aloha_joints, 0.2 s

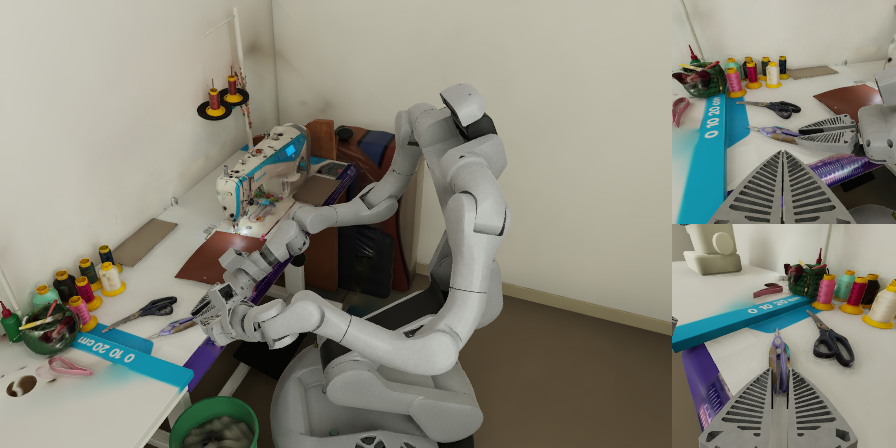R joints -63 -16 -26 -109 26 -46 -16, 510 -26 20, 82 28 -50, 32 -95 0, 20. L joints 55 33 11 -108 -11 51 -47, 478 87 95, 52 -65 -56, -78 -63 0, 0. Base. Camera 307 1094 1057, -13 -81 -56, -99 16 0
[0.958, 0.567, 0.188, -1.885, -0.193, 0.884, -0.828, 0.00, -1.103, -0.276, -0.452, -1.897, 0.460, -0.807, -0.287, 0.17, 0.000, 0.000, 0.000]

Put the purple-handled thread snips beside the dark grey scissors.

[0.958, 0.567, 0.188, -1.885, -0.193, 0.884, -0.828, 0.00, -1.101, -0.276, -0.453, -1.893, 0.460, -0.809, -0.283, 0.31, 0.000, 0.000, 0.000]
